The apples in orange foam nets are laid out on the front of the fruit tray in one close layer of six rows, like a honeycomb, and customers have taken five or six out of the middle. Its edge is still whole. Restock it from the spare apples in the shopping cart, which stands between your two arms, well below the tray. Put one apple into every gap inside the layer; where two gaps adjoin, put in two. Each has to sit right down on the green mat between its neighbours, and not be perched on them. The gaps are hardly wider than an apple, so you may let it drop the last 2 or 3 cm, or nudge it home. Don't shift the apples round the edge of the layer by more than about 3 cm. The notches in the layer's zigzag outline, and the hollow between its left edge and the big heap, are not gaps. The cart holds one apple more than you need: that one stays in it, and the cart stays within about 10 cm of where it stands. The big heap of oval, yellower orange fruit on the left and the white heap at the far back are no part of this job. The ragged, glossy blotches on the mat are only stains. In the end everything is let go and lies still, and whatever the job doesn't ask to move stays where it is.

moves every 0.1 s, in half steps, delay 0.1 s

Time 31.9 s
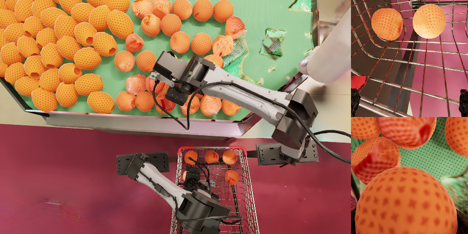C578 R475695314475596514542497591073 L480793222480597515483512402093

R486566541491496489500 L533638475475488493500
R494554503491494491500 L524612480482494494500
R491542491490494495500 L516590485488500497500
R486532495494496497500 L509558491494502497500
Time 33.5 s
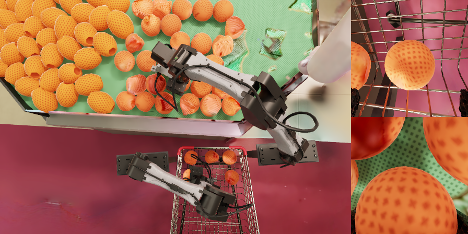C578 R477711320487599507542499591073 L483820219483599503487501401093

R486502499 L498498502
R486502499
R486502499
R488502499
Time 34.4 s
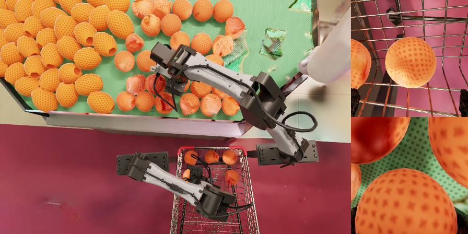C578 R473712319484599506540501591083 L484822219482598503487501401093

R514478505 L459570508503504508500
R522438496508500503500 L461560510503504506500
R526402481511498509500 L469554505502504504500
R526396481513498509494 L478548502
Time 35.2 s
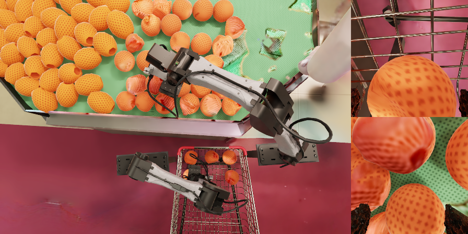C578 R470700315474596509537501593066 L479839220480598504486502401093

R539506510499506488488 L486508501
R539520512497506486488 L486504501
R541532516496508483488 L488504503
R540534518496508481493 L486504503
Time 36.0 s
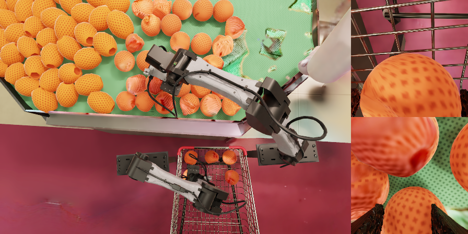C578 R469704315476597508537501593047 L477840220480598505485502401093

R541512512497506486500
R541512512497506486500
R541512512497506486500
R539512510497506486500
R535510508499504488500
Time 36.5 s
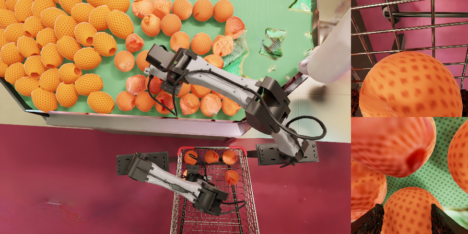C578 R470704317476597508538501592047 L477840220479598505484502401093

R528506499499502488500
R519504496499500490500
R519504496501500492500
R517504496501500492500
R517504496501500492500
R517504496501500492500
R517504496501500492500
R517504496501500492500
R515490495502500496504 L502500500500500500494
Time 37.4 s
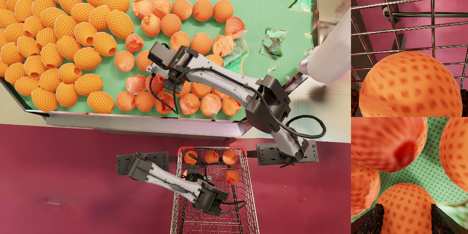C578 R472705317478597508539501592047 L477840220479598505484502401093

R515476495504500498500 L502502500500500500494
R515450495506500505500 L502500500500500500488
R513424495509500509500 L500498502500500500488
R515416491509502513540 L496498502500500500488
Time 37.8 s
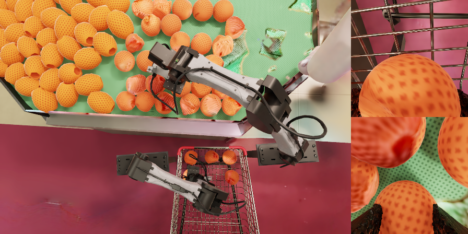C578 R474704317480598509539500592050 L477840220480598505484502401082

R511414487508504519540 L496496502500500500488
R510420483508506523526 L500484502500500500488
R508426481506508523506 L502472502500500500488
R512436477504510522500 L508438499500500502488
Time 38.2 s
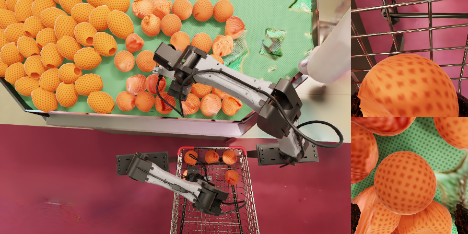C578 R481699314485598510540497592092 L477840220479598505485501401074

R515442475502512522500 L523408494500498500494
R523448468500514520500 L557368494497494494494
R524448466500516520500 L585342496495492489494
R530450463500518520500 L587324511493488485504
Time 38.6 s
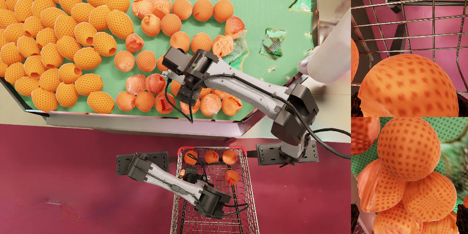C578 R491696308489599508543497590093 L477823221476597505487502401073

R532454459498520520500 L576320526493488485500
R537458455498522520500 L548320541495488487500
R539462454498522520500 L527320551497490490500
R541466450496522520500 L514320558495488487500
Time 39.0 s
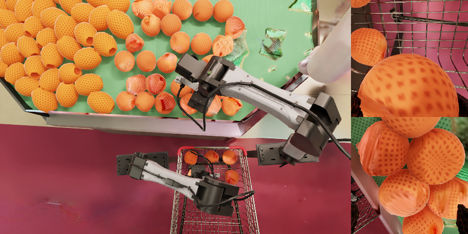C578 R503695300492600506550498587093 L487794225484599499498499400073

R541468450496522520500 L510320559495488485500
R542472446496524520500 L508322561494486479500
R542474444496524520500 L504324561494486475500
R542480440494524519500 L498324564495486471500
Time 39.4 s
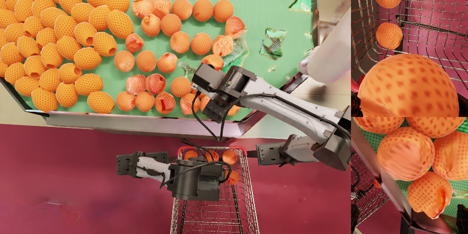C578 R516694292496600504558499582093 L489765235496600495509496401073

R540482440494522519500 L489328567495484471500
R535488433492520519500 L483330569497484468500
R527492428490520519500 L475334566497482466500
R518502423490516517500 L459338564499482466500
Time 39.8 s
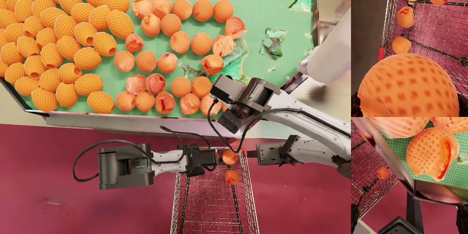C578 R527694284498600502564500577093 L490740246515599496521493403073

R512508421488514515500 L451344563501482466500
R500518418486508515500 L443348567507480471500
R492526417485506513500 L449342571511478471500
R478544415485498509500 L457340588519476474500
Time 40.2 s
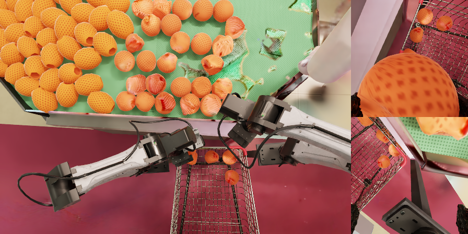C578 R536699271503600498565499576093 L480713260532594505541491409073

R466558414485494507500 L460346602522474480500
R448580418487484505500 L462364621521476490500
R429602423487480507500 L468374635523478494500
R419626424489474509500 L476390654520480500500
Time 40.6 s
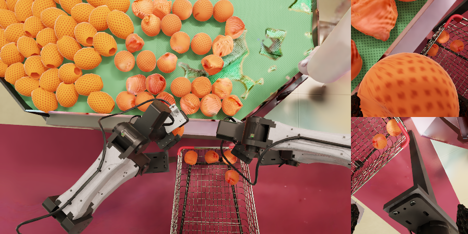C578 R539711258519598495553494584093 L470693278532593520562495421073

R413640421489470513500 L479398667520484502500
R412654419488468519500 L480406679522486502500
R410664415485468525500 L475412688522486504500
R416672413483470530500 L472422694522486504500
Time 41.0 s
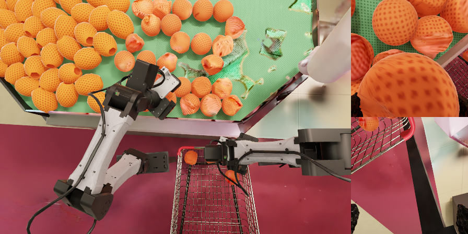C578 R539732250532595500534488593093 L466684300524595520571497430073

R421676410480470536500 L470432698521486506500
R425678406476472540500 L466452696519486508500
R429680402472472543500 L465464691519488508500
R432682399467474547500 L468486678517490508500
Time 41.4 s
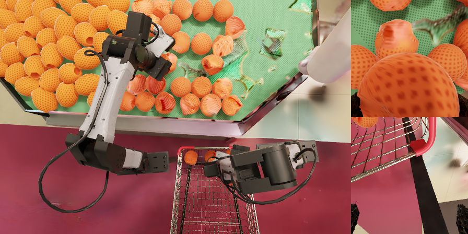C578 R540763242534594507512488599093 L462680332517596523579501438073

R434682395465476547500 L471504664513490507500
R431678390461478550500 L476524636509492507500
R423676384457480552500 L480536617508494505500
R425662386455484550500 L482546575502496504500
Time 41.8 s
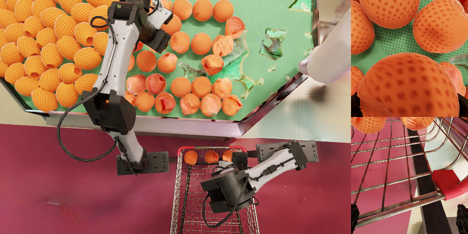C578 R543792236526596508495493600093 L460688353511597521582503442073

R433648391455488546500 L485550547498498504500
R436620401458494538500 L487544527498500502500
R437598409463498532500 L490538523498500502500
R438564419467502525500 L490528523
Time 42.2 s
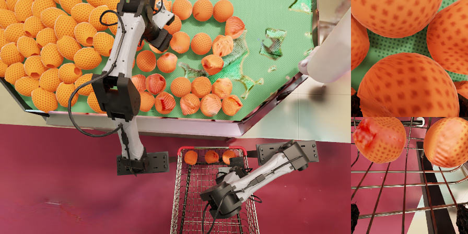C578 R542814230515599502487500599093 L459700355509599511582499443073

R445542426470502521500 L490524523504500500500
R456520435472502515500 L490510523506500501500
R464510442475504514500 L489504525508500499500
R469504445477504512500 L491500525508500499500
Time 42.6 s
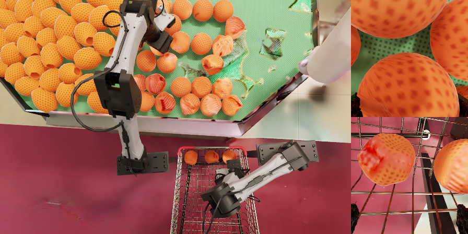C578 R539819228511599499486502599093 L459703355508599508582498443073

R469502447477504512500 L491494525510500499500
R469502447477504512500 L492492523510500499500
R469502449477504512500 L494492523510500499500
R471502453479502510500 L494492523510500499500
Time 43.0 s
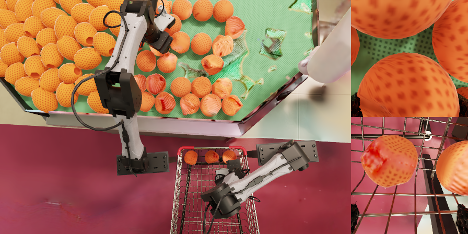C578 R539819226510599497487505599093 L458704355508599508582498443073

R474502461483502508500 L496492522510500499500
R481500474487502507500 L498490520510502499500
R489500487493500505500 L500490516508502499500
R494500495 L501492510506502499500
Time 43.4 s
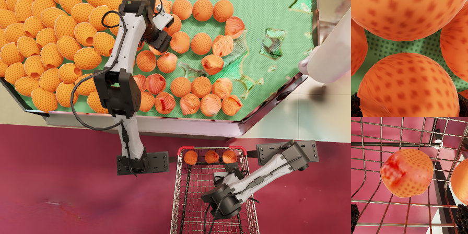C578 R535819221506599489487512599093 L457704357508599510582499443073

L501492506
R504500504 L502494504
R504500504 L502494502
R504500504 L500494500
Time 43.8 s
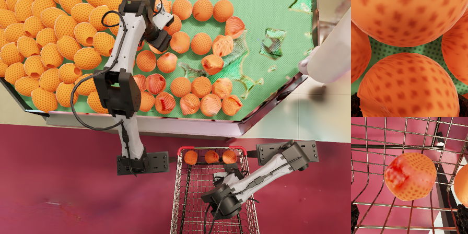C578 R535819220506599488487512598093 L457703358509599512582500443073

R504500504 L500494500
R504500504 L500494500
L500494500
L502496500
L502496498
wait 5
R504524500 L500496498500500500514
R506548499500498498500 L500496498500500500508
R505566494500496500500 L500488498
R495568487 L500486496502500500500
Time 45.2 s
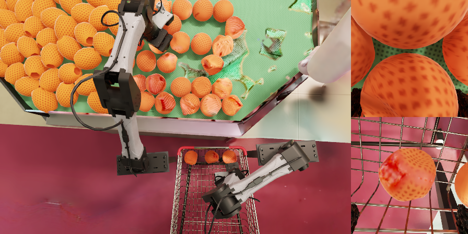C578 R538825222507599490486511598093 L457702358509599513582500443082

R489558485498496504500 L501450494510500499500
R487552485495496506500 L499416490518500498500
R489546487496498504500 L499418488518500498494
R491546487496496504500 L499438488512500497494
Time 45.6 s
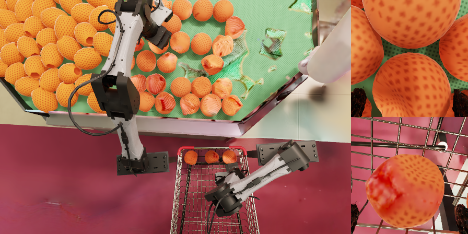C578 R539835221506599489484512598093 L457692359510597522582504443079

R486538482495498506500 L499482488502500500488
R486528482497498506500 L501518488492500501488
R485516484 L501540490488500501488
R483508486 L501552490484500502488
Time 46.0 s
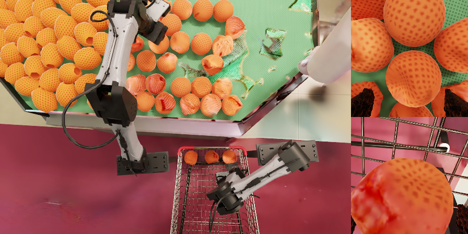C578 R539840220506599488482513598093 L457687359511596527582506444063

R481504488 L501566490480500502488
R481502490 L501580490478500504488
R481502490 L501584490476500504492
R485500492 L501580490478500504500
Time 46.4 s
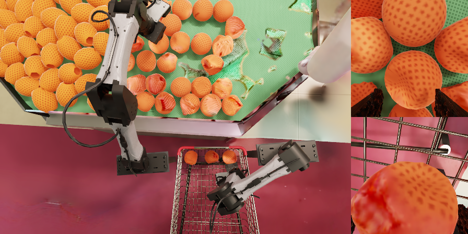C578 R538840219505599488482513597093 L457690359510597524582505443047

R490500495 L501566488480500502500
R494500499 L499554488484500502500
R496500500 L499550488484500502500
L499552488484500502500
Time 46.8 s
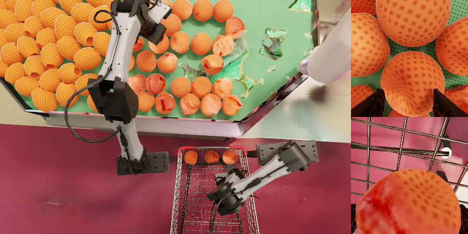C578 R538840219504599487482513597093 L457692359510597522582505443047

L499550488484500502500
L499550488484500502500
L499546488486500503500
L501532490490500501500
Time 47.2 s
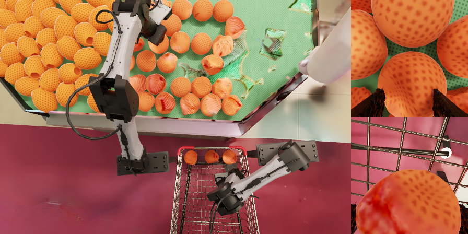C578 R537840219504599487482513597093 L458694359510597520582503443047

L499530490492500501500
L499528490492500501500
R498500500500498500494 L499514490494500501504
R498500500500498500494 L497500490498500502500
R500500500500498500488 L497474492506500501500
